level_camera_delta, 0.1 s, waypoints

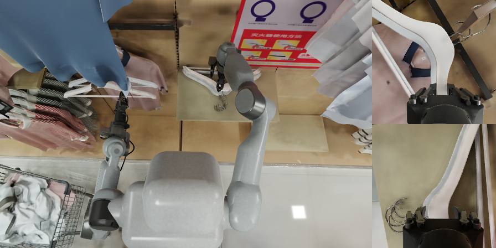R 174 1239 672, 0 100 0, 16 0 99, 64. L -298 1026 547, 1 1 100, 51 -86 0, 24. Camera 1312, -1 94 34, 100 1 0

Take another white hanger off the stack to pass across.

R502499499500500500502 L499503504500500500476
